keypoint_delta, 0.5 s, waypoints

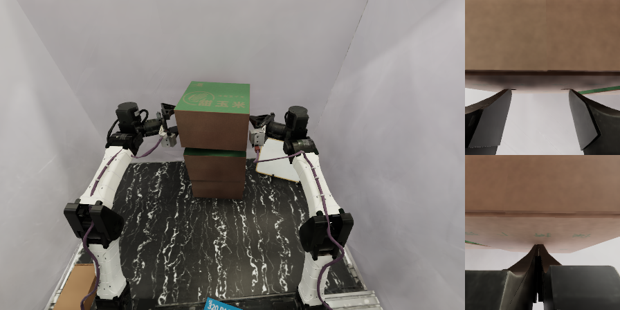R 77 422 618, -87 7 49, -1 -99 11, 0. L -195 432 638, 90 7 43, -1 99 -13, 75. Camera 867, 1 71 71, 100 -1 0

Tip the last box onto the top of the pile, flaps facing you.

R493500513496491494496491492 L507493507505498497504487486
